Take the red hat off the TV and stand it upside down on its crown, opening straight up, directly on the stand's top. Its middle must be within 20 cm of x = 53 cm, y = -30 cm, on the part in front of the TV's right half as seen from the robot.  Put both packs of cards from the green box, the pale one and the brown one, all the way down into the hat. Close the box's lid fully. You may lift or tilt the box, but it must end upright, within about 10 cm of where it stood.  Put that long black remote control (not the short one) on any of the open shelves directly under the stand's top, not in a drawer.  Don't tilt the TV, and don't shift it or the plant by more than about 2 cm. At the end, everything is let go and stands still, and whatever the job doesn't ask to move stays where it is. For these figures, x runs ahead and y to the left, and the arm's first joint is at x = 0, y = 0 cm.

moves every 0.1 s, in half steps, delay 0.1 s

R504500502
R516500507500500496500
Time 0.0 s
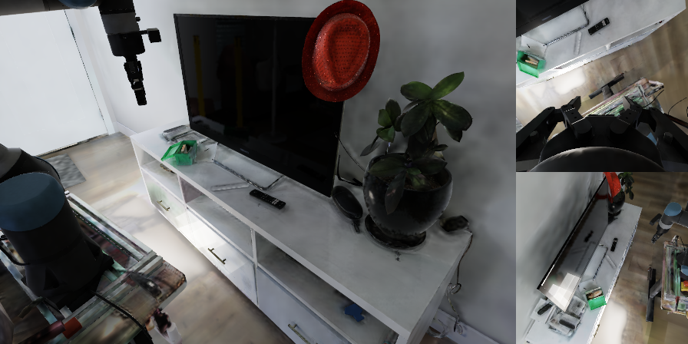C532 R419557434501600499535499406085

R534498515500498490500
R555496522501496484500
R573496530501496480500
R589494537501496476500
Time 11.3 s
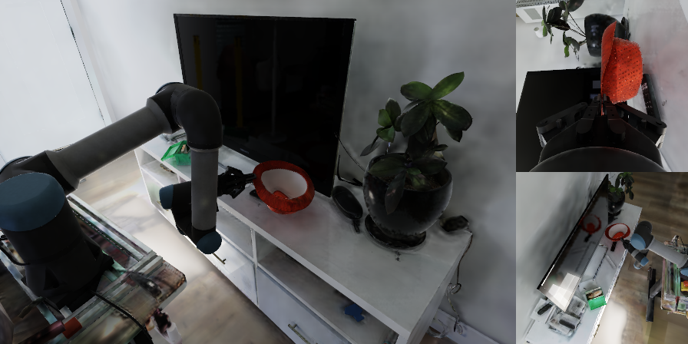C532 R486637457596495528502599510004

R498510498
R502504500
R502504500
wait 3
R500512500
R500520500
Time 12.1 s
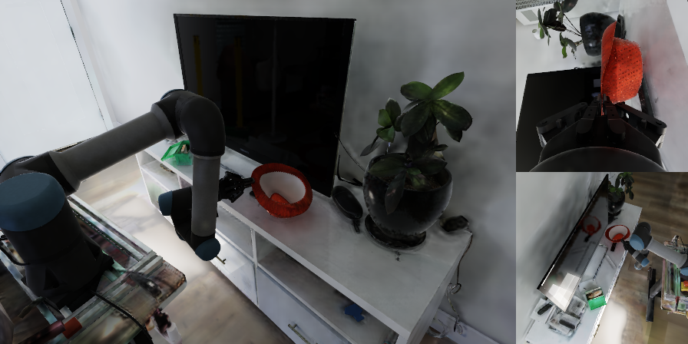C532 R486639457596495529502599511004

R500526500
R500524500
R500522500
R498520498
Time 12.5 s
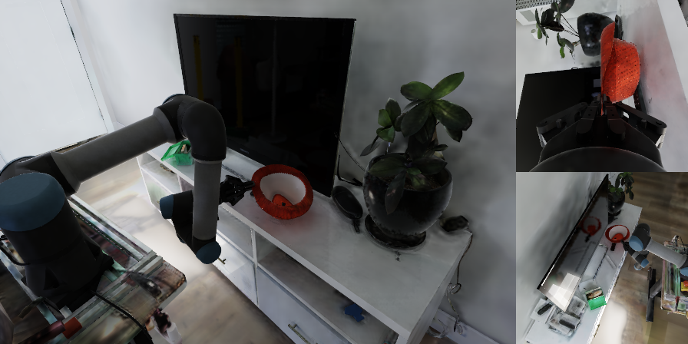C532 R486643457596494529503599511004

R498514498500500502540
R500510500500500502540
R500506500500500502540
R500504500500500500531
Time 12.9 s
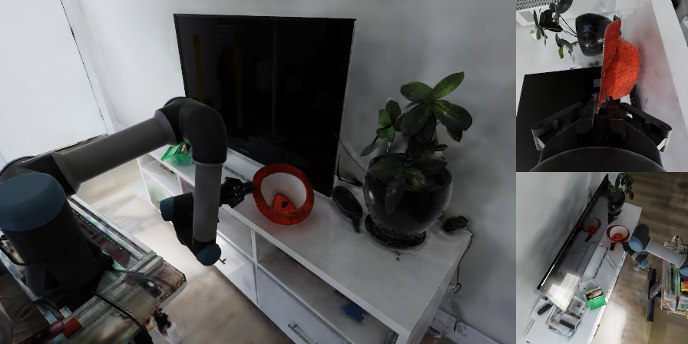C532 R486644457596494529502599511027

R500502498500500500519
R500502500500500500508
hold
hold
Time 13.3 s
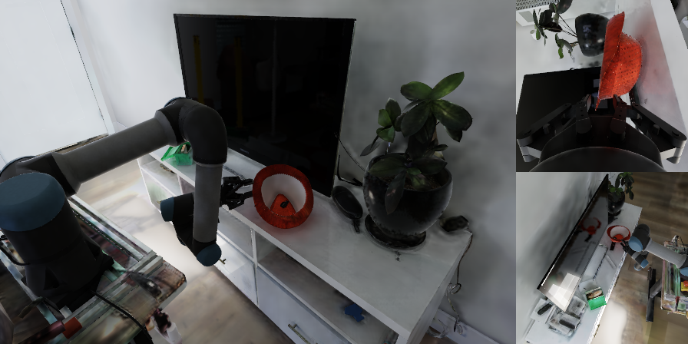C532 R486645457596495529502599511046

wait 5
R488500496
R476498493
R468496491
R468496491498500502500
R468498491
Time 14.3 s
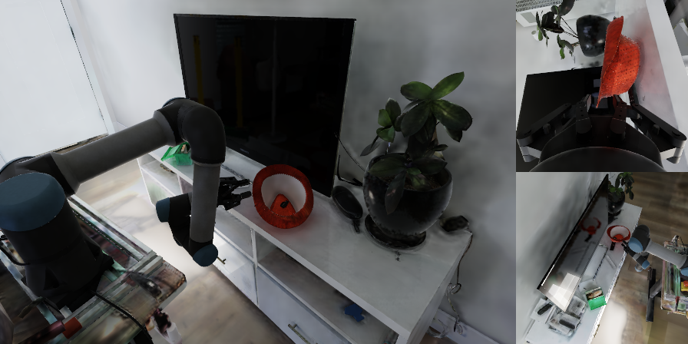C532 R481644456596495529502599511046

R474496495494500506500
R480490499490500508500
R488484504477498515500
R492480508471498521500
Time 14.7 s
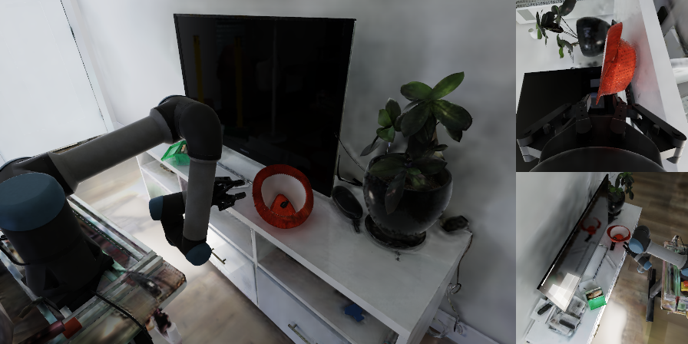C532 R477643455596504529495600502046

R496476512465496525500
R498474514465498525500
R498474512465496527500
R496474512465498527500
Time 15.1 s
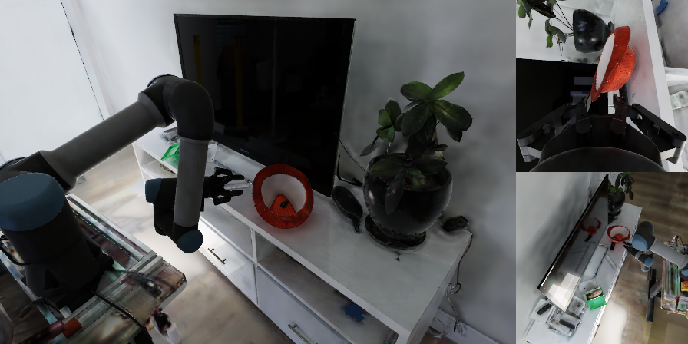C532 R477640457593523528481597483046

R494474512465496527500
R494472514463496525500
R496472512465496527500
R496472512465498527500
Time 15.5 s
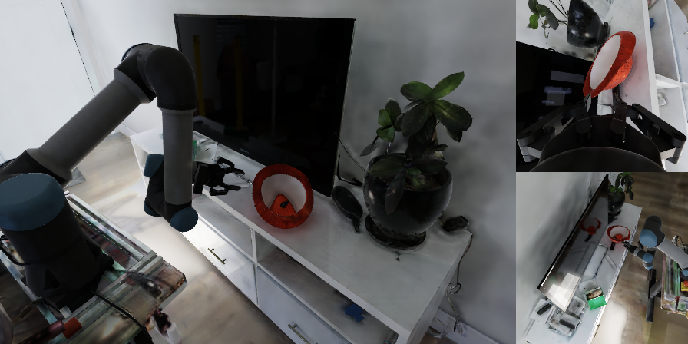C532 R476637459587545522465585461046

R496472510465498527500
R494472510463496525500
R494472510465496525500
R494474510465496525500
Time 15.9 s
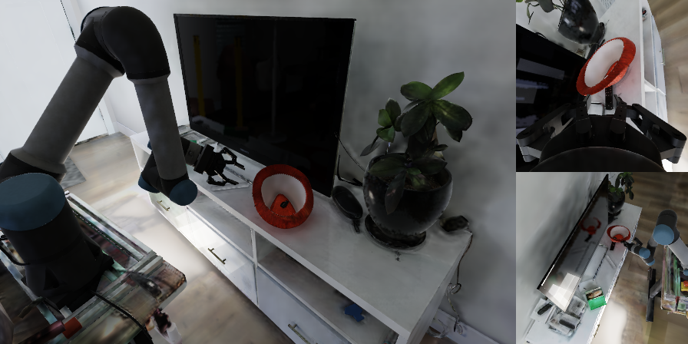C532 R475633461576565509452565441046

R494472512465498527500
R496470512465498527500
R496470512467498525500
R496474510469496521500
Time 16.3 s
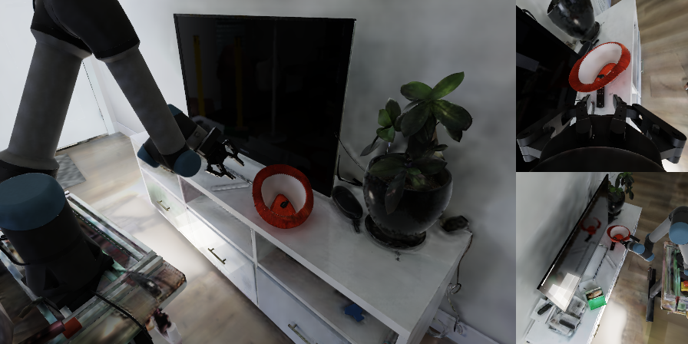C532 R474629462565576496444544430046

R498482508482498511500
R500488506494498504500
R502492502
R500494502
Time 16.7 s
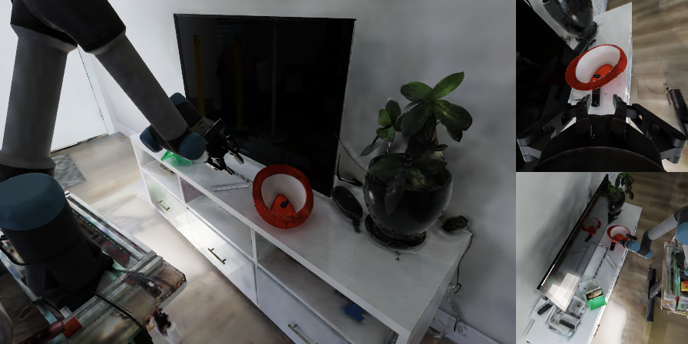C532 R473628463561579491443536426046

R500494500
R500496500
R500496500
hold
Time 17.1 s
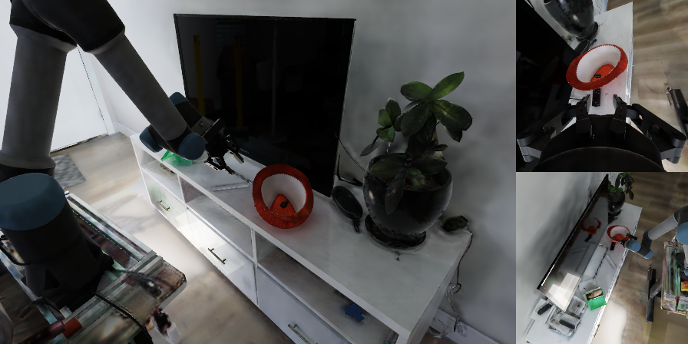C532 R473627463561579491443536426046

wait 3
R502500500
R506502504502502498500
R512506508506502496500
R520512515512504492500
R525516519514504490500
R529520523518504489500
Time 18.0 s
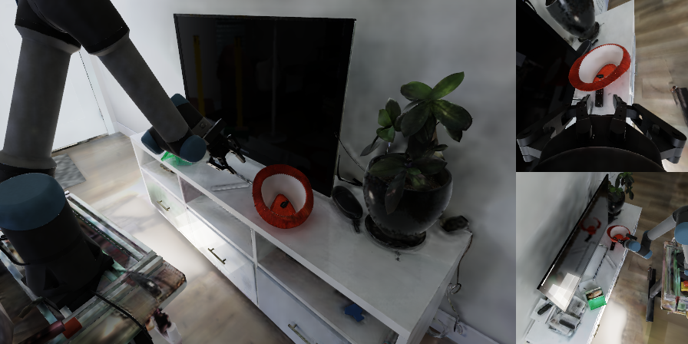C532 R476628465564577495443543430046

R533522523520504487500
R535524523525506483500
R537524521527506481500
R535526519529506481500
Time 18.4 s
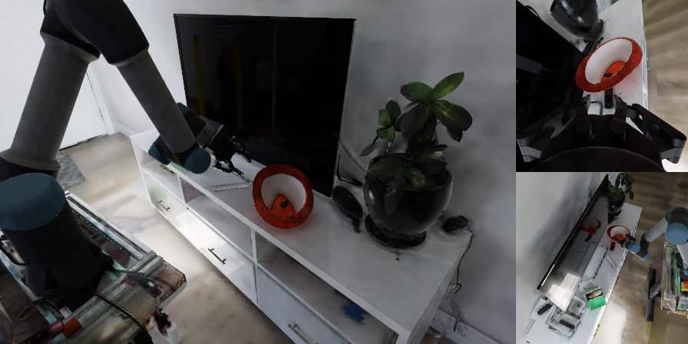C532 R482632470571570503446558439046

R534526515531506481500
R530526513533506479500
R526526507533506477500
R522526501533506477500
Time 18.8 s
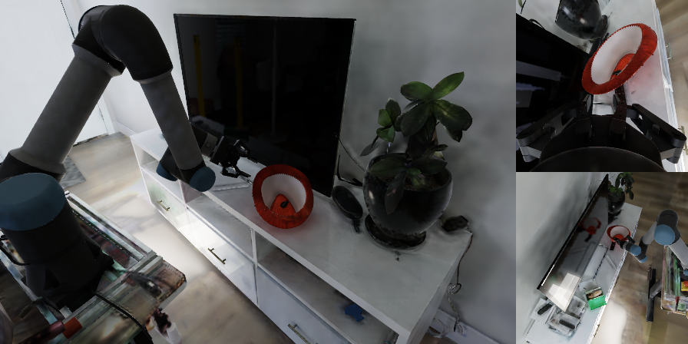C532 R487635472580558514454575454046

R516524495533506477500
R510522488535506477500
R503520482535504477500
R495520474535504477500
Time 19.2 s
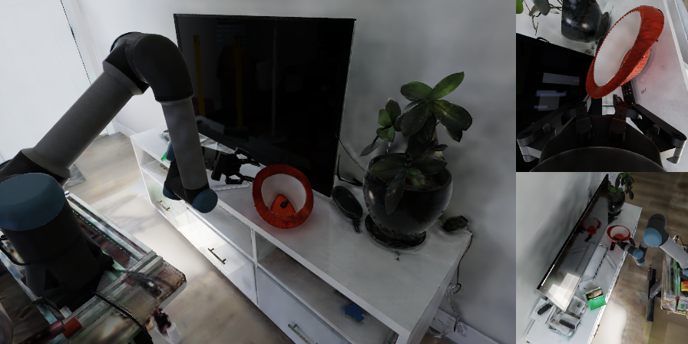C532 R489638470588542522465589473046

R487518470533502477500
R481516465531504477500
R477514463529502477500
R473514459529502479500
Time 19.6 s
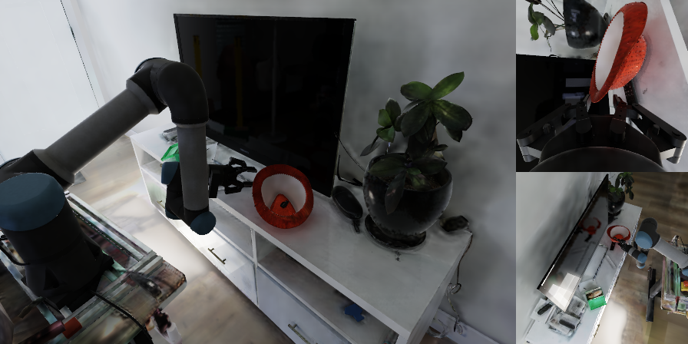C532 R486640465594523527478597492046

R469514457527500481500
R467512457525502483500
R467510461523502483500
R469508463519500485500
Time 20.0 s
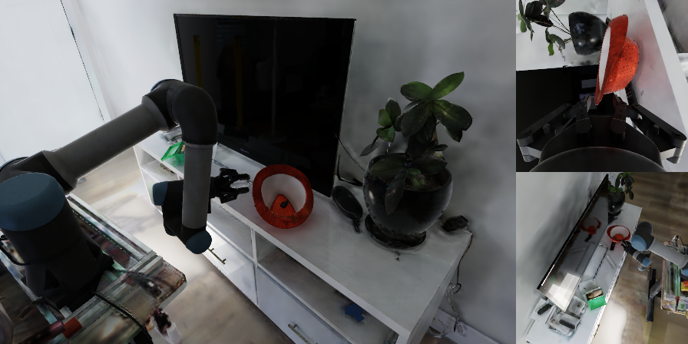C532 R480641457596507528490599508046

R471508467516500487500
R475508471512500490500
R481508479510500492500
R488506486506500496500
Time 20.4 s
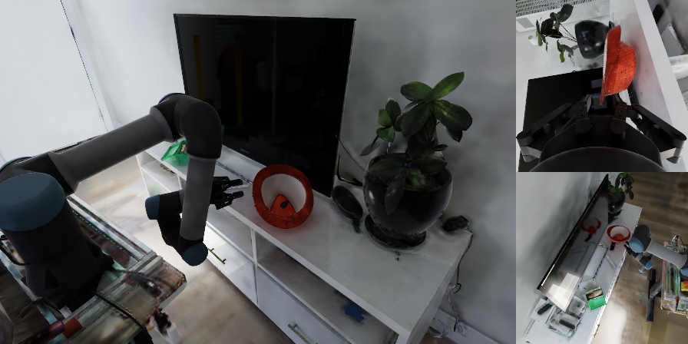C532 R476642452596498529498599517046

R494506494
R498504498
R498506498
R500504498
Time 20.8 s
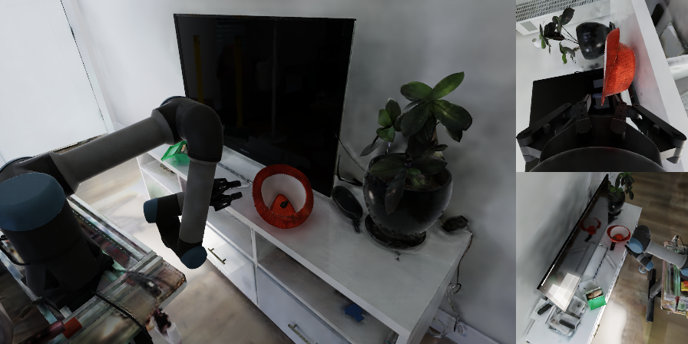C532 R475642451596496529498598518046

R500504500
hold
hold
hold
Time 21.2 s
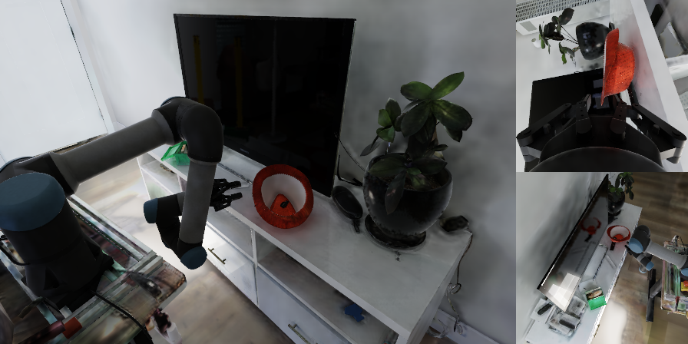C532 R475642451596497529498598518046

hold
R512504500502500500490
R522506503504500502490
R532508505504500502491
R532508507504500502500
